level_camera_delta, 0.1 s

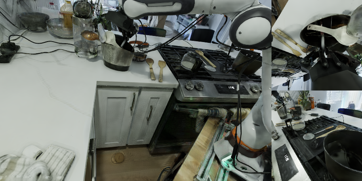R -16 269 813, 5 92 39, -85 -16 49, 13. Camera 447, 10 63 77, 99 -16 0

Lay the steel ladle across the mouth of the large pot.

R513463520501496503487
